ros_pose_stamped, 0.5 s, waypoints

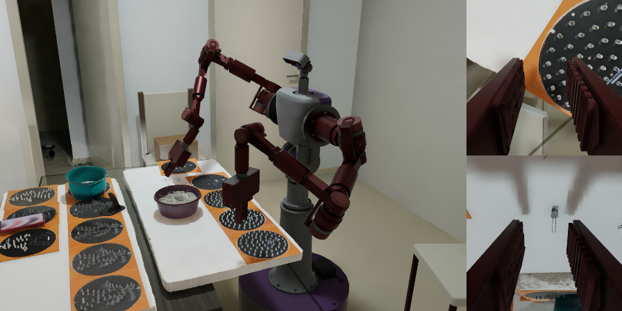R 554 -316 37, 57 -2 -82, 2 100 0, 25. L 442 404 132, 0 0 -100, -81 -58 0, 24. Camera 912 1606 832, -32 -88 -34, -94 34 0
right_pose: {position: {x: 0.5542, y: -0.3155, z: 0.0374}, orientation: {x: 0.010, y: 0.954, z: -0.006, w: 0.300}}
right_gripper: {position: 0.0251}
left_pose: {position: {x: 0.4419, y: 0.4037, z: 0.1323}, orientation: {x: 0.890, y: -0.457, z: -0.001, w: 0.001}}
left_gripper: {position: 0.0238}

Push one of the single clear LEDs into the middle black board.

right_pose: {position: {x: 0.5594, y: -0.3093, z: 0.0252}, orientation: {x: -0.007, y: 0.953, z: 0.005, w: 0.302}}
right_gripper: {position: 0.0137}
left_gripper: {position: 0.0235}
